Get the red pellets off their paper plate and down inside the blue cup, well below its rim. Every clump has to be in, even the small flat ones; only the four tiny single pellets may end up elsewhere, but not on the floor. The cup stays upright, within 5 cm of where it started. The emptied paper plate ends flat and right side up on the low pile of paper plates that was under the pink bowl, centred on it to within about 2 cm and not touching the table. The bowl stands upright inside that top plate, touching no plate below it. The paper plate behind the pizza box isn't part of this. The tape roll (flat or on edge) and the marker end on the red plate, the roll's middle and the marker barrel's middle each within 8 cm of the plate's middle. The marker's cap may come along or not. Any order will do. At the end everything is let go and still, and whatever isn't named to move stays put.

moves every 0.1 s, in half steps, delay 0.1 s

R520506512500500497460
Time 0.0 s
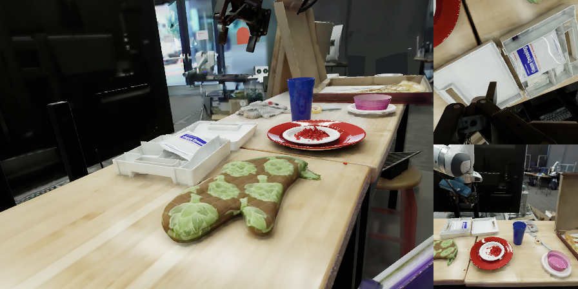C519 R514507419469595498426474438086e621434337

R540514525502500496460
R564522539504500492460
R584530548504500489460
R594532551504498486470
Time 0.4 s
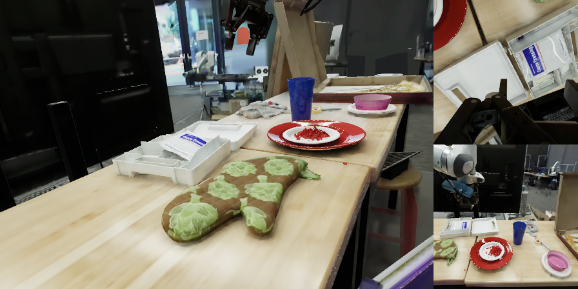C519 R519509423470596499425476439057e621434337

R598532547504498486479
R599532544504498486488
R600530543504496486500
R578522528503496488500
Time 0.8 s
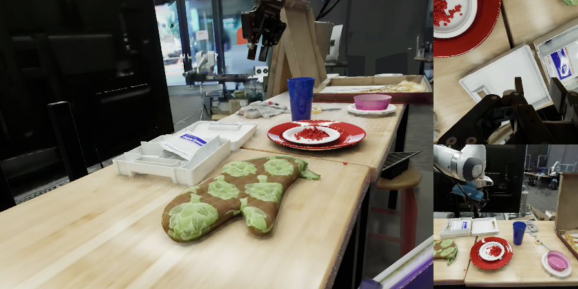C519 R531514431476597501423481439036e622434338

R579522526503496488500
R582522530503496488500
R593526537503498488500
R578520528503498490500
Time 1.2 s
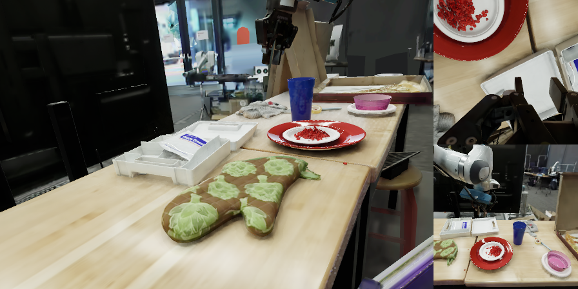C519 R541517437480598502422486439036e622434338

R579522529503498490500
R580524531503496488500
R588528537504496486500
R572522530503496490500
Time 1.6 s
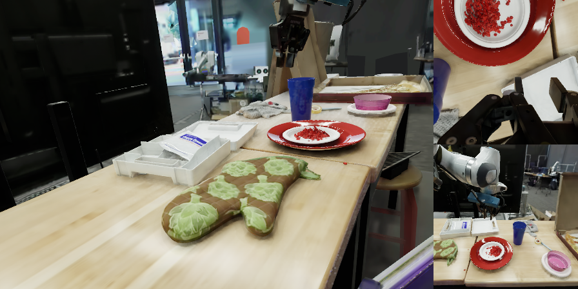C519 R552521443485599504422491439036e623434339

R573524534503498490500
R577526539504498489500
R586530544504496486500
R570526537504496489500
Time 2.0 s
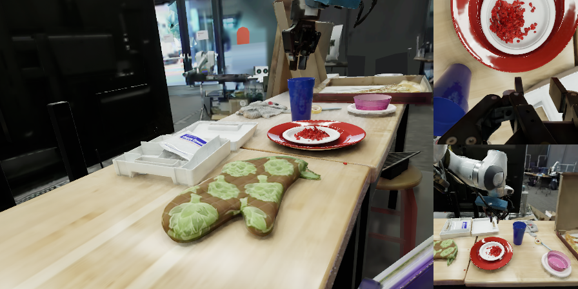C519 R561523447489599504421494439036e622434340

R569526540505496491500
R572526543505498491500
R582530550507498489500
R569524540505498491500
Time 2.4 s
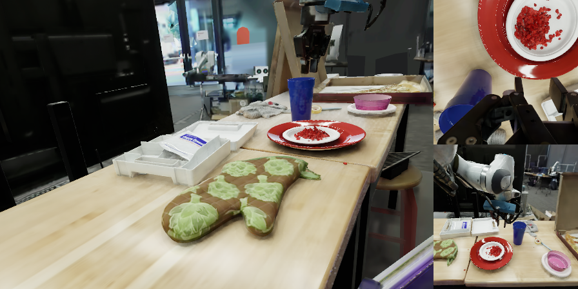C519 R570527453494600505421498439036e622434342

R571526541505496491500
R572526543505496491500
R582528550506496488500
R568522541505496491500
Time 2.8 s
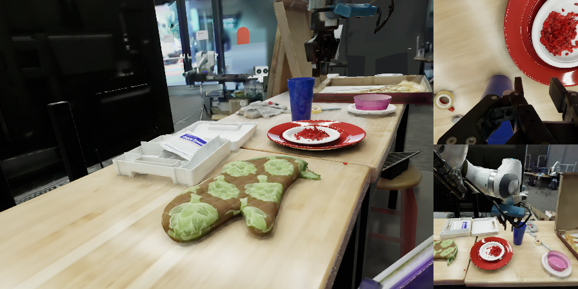C519 R580530458498600507421502439036e621434344

R569524542505496491500
R573524547507496489500
R582526552506498488500
R566520545505498491500
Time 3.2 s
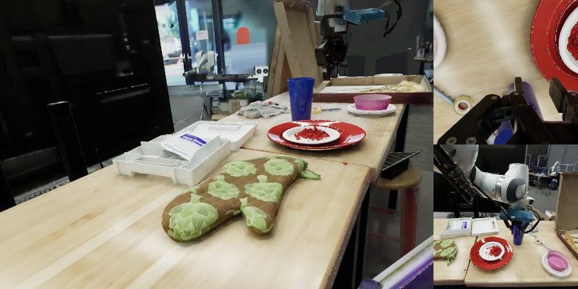C519 R590534464502600508421507439036e621434347

R567520546504498489500
R571518551504496489500
R581520558506496488500
R567516549504496489500
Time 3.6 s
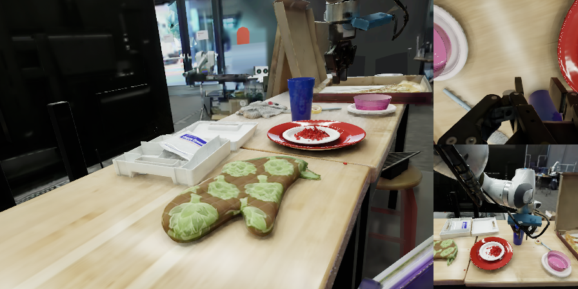C519 R601538470507599510421511439036e620435352

R571518551504496489500
R573520554504496489500
R581522558506496488500
R568518548504498489500
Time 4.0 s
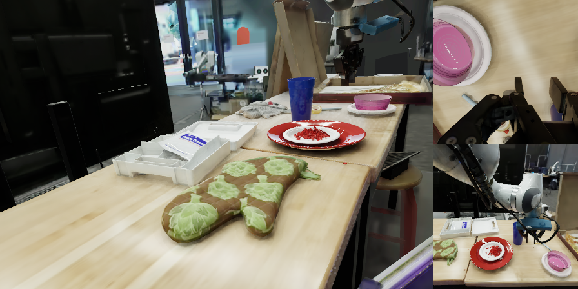C519 R609541475510599511422515439036e619435356

R564518546504498489500
R556516542504496489500
R553514542505496491500
R551512539504496492500
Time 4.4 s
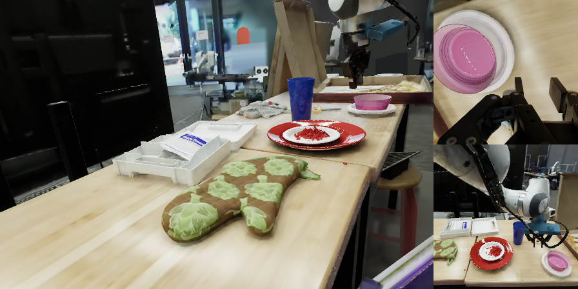C519 R617544479514598512422519440036e618436360

R544510534502496493500
R538506529502496493500
R530508525502496493500
R523510520503496495500
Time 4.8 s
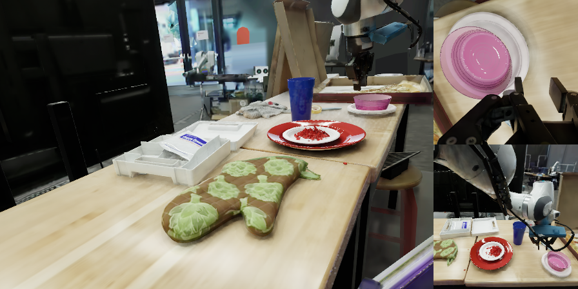C519 R621546482516598513423520440036e618437363

R521514517502496496500
R520516515
R518516514
R517512512
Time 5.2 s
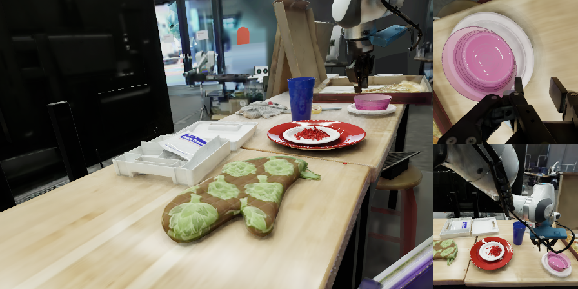C519 R622548483517598513423521440036e617438365

R514506512
R513500510
R513498510
R513496510
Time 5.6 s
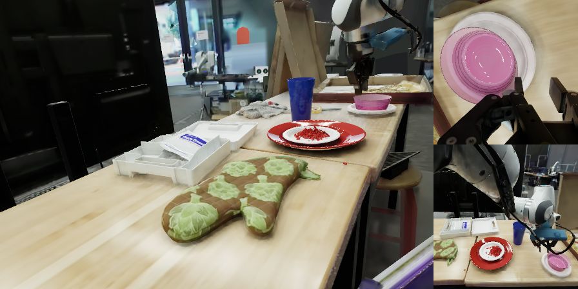C519 R622549483517598513423521440036e617438366

R513496510
R512496509
R508498507
R504500505
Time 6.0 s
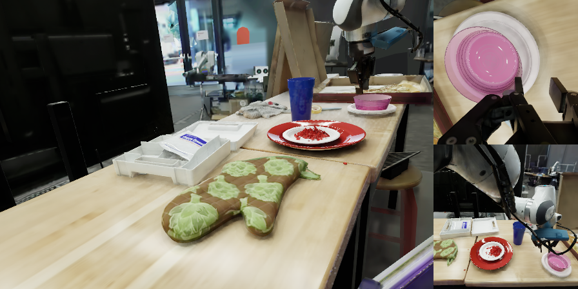C519 R624549484517598514424522439036e617438366

hold
hold
hold
hold
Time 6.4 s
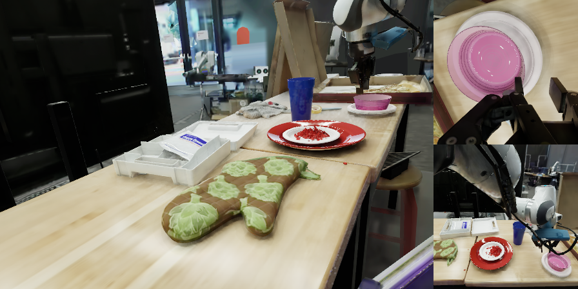C519 R624549485517597514424522439036e617438367

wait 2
R508514504
R519528511
R519528511
R517536509
R512536509
R506536508
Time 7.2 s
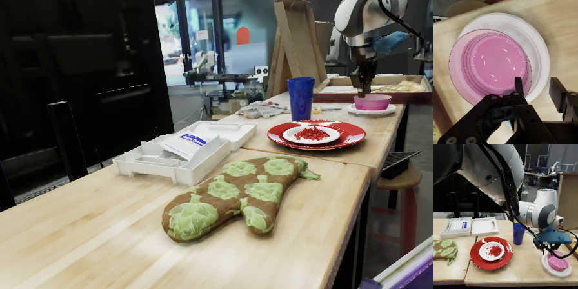C519 R627554486518597514425523439036e616439370

R505532506
R504528505
R502524503
R502522503
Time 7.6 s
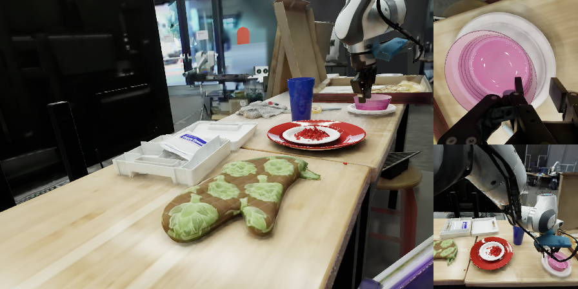C519 R628558487519597514425524438036e616440373

R500520503
R500520503
R498516501
R497510500
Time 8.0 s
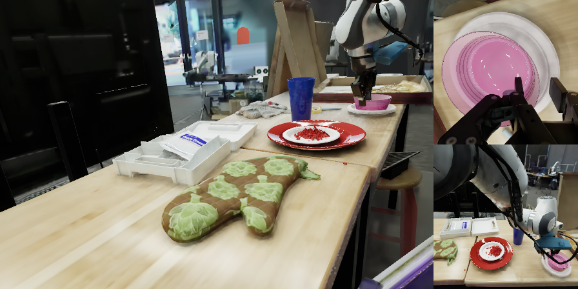C519 R629561488519597514425524438036e615441375

R497506500
R496502498501502504463
R496502498501502504463
R496502498501502504467
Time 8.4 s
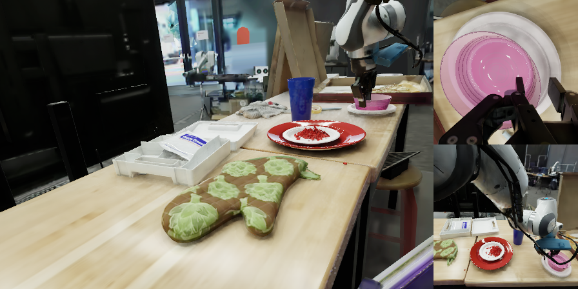C519 R629561488519597514425524438019e615441375

R496502498500502503476
R498502497500502503485
R498502497500502503494
R498502497
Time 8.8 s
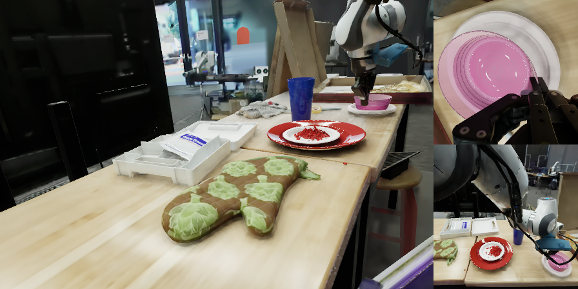C519 R628561488518597514424523439003e615441375

R498502497
R498502497
R498502497
R498502497
R498502497
R498502497
R498502497
R498502497
R499502496
R499502496
R499502496
R499502496
R499502496
R499502496
R499502496
R499502496
R499502496
R499480496
R499458496
R489436483
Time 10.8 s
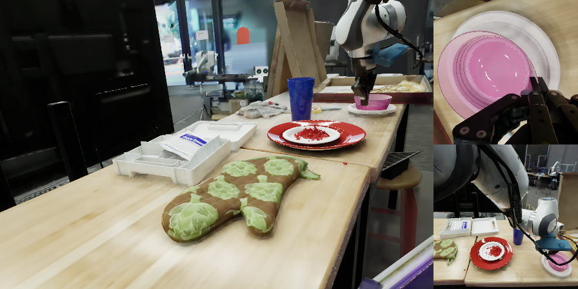C519 R628561488517597514424522439003e615441374

R479414470
R466422450
R456440431
R454460419
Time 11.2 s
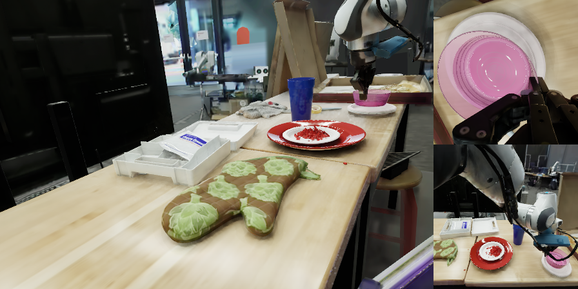C519 R623554483515598513424520438003e617439368

R453474415503502495497
R455478413503502495497
R457476417505502493497
R458474418505502493497
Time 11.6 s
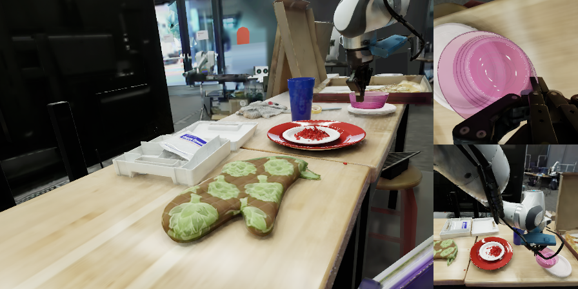C519 R615555470515598512424519438003e619436358

R458472421506502495497
R459472423506504495497
R461480424506504495497
R464486429505504493497
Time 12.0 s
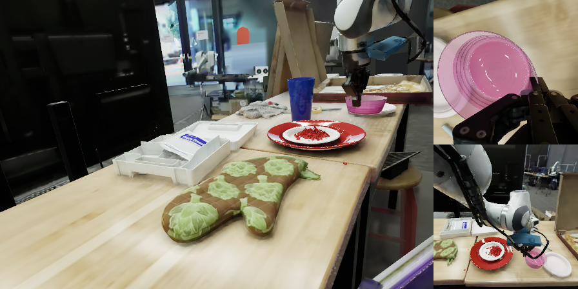C519 R606555458515598512424519437003e621434350

R474488441507504492497
R486500463508504494497
R496506482508504494497
R503510498509502495497
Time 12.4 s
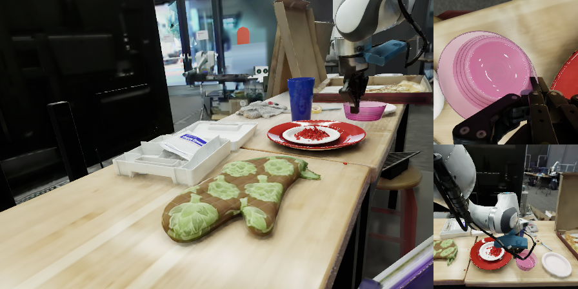C519 R602558448516598510424519438003e622434344

R505510509509502495497
R504500518509502495497
R505500522509502495497
R505498526509502495497
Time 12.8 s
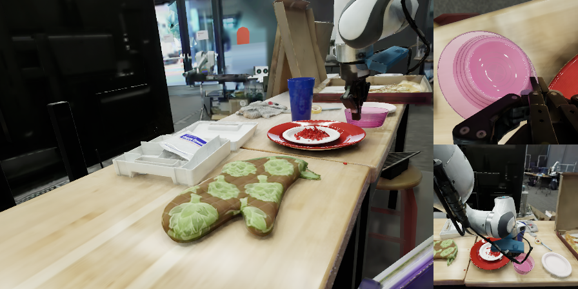C519 R601562446516598510424519437003e622434344

R505502529509502495497
R505504529509502495497
R507506528509502495497
R507508525509502495497
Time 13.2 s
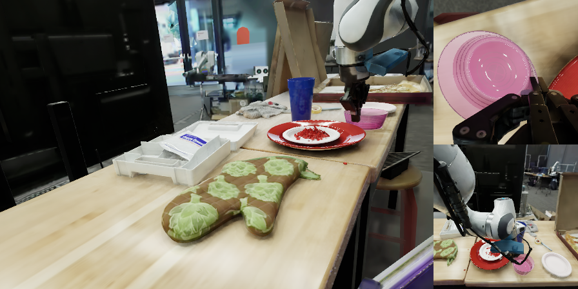C519 R601563446516598511424519438003e622434345

R507506525508502497497
R509506524506502495497
R509504524506502495497
R509504524506502495497
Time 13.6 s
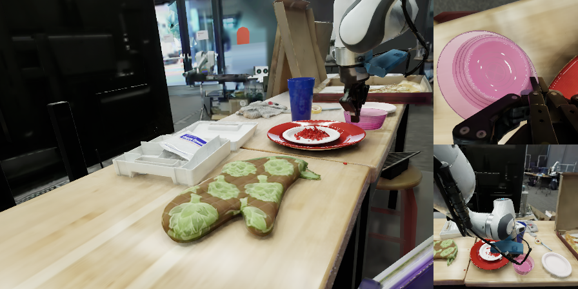C519 R601563447516598512424520438003e621434346

R509504524506502495497
R509504524505502496497
R509504524505502496497
R509504524505502496497
R509504524505502496524
R509504524505502496524
R509502524505502496523
R509496524506502495514
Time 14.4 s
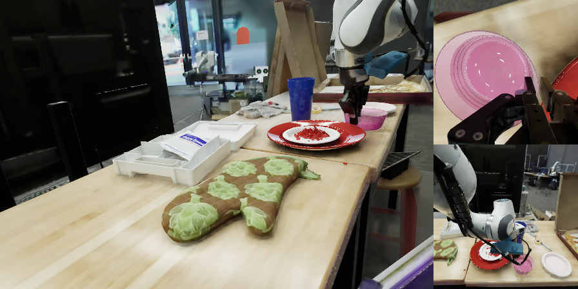C519 R601565447516598512424520438022e621434347

R505492519505502496505
R501490514
R501488512
R501488507
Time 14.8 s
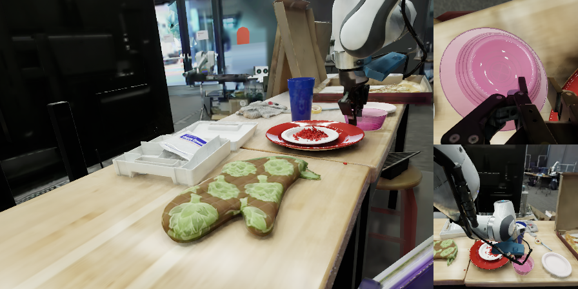C519 R602565449518597514424522439028e620434348

R501492502
R500496497
R501498494
R501498494
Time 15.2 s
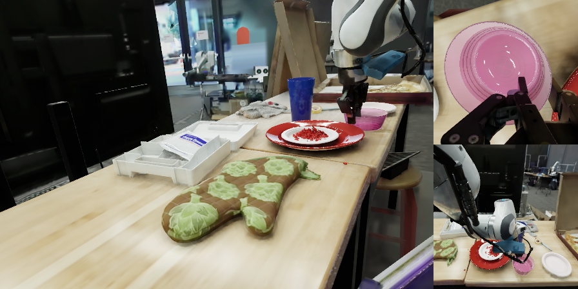C519 R602564450518597514424523439028e620434347

R498476491
R493454488
R472432474502496499506
R449418461505494496506
R427434446506490495500
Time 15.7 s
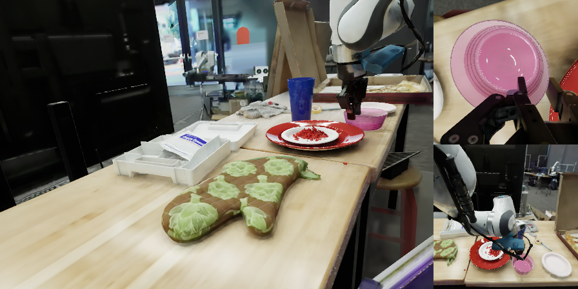C519 R600558449520597515425525438034e621434344

R414456436508488494500
R413478431509486493500
R417494428511486491500
R420500428511484491500
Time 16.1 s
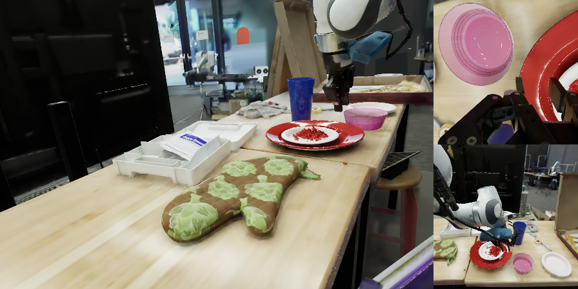C519 R584552441523595523431532435034e622434335

R421498429510484490500
R423496431510484490500
R422494434510486490500
R424494435510486490500
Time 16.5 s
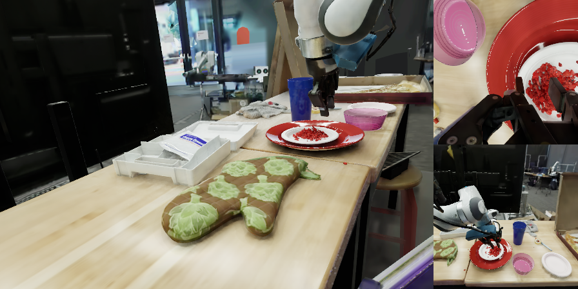C519 R571551433525592530439539432034e621434332

R424496435510484490500
R425496437510484490500
R429496442510486490500
R448496457507490492500
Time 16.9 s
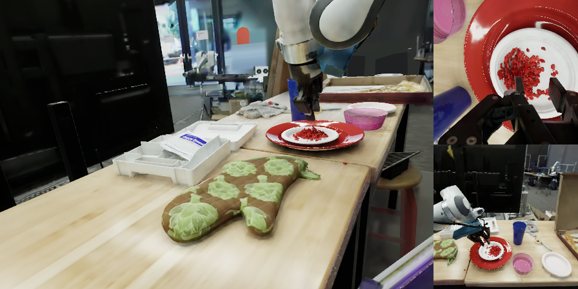C519 R561551426527589537445545430034e620435331

R457506468505492493500
R466516476503494495500
R468524479502494496500
R468528479500496497500
